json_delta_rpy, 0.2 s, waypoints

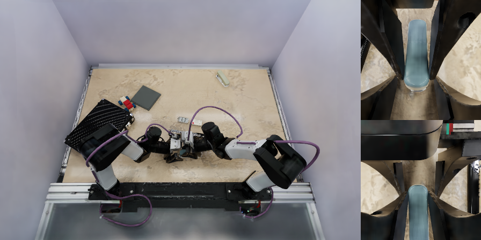R 179 -15 52, 0 88 -47, 100 -1 -2, 29. L 182 -4 21, -1 -92 -39, -100 0 1, 57. Camera -135 4 957, 47 0 -88, 0 -100 0

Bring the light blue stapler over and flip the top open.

{"right": {"grip": 0.28}, "left": {"position": {"x": -0.1, "y": -0.1, "z": 0.0}, "grip": 0.22}}
